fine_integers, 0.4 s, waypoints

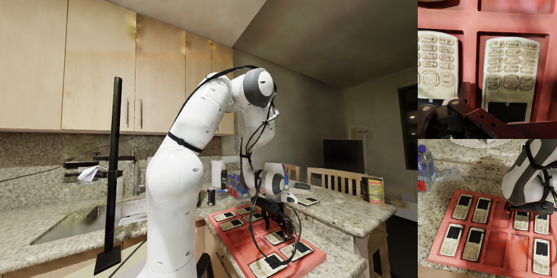R 498 -50 32, -1 0 -100, 27 96 0, 86. Camera -126 -287 467, 65 76 5, 76 -65 -1
49784,-5006,3241,-4271,-31010,-19,8563

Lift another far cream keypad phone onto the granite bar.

49108,-5128,2964,-4689,-31030,30,8589
